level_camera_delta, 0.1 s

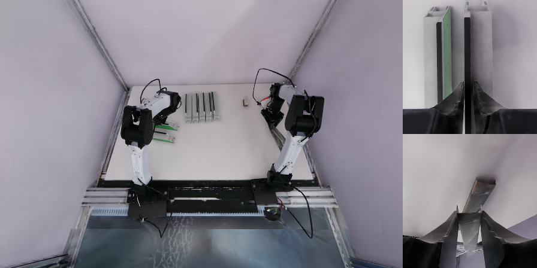R 389 794 497, 3 100 -8, 89 1 45, 25. L -288 764 513, -77 64 10, 21 10 97, 7. Camera 852, -3 87 49, 100 3 0

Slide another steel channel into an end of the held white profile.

R500495501501500500475 L500469507510500501493
